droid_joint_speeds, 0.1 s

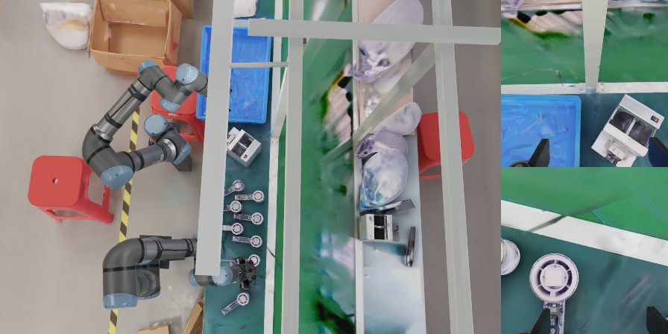R joints -82 -91 -136 -22 89 -8, 478 -375 102, 35 3 -94, 24 -97 6, 87. L joints -44 -52 -110 -87 69 42, 371 351 444, 50 0 -87, -1 -100 0, 88. Camera 486 -298 2127, -1 21 -98, 100 4 0

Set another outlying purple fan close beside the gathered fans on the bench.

[-0.46, -0.16, 0.53, -0.96, 0.01, -0.70, 0.00, 0.00, 0.00, 0.00, 0.00, 0.00, 0.00, 0.00]
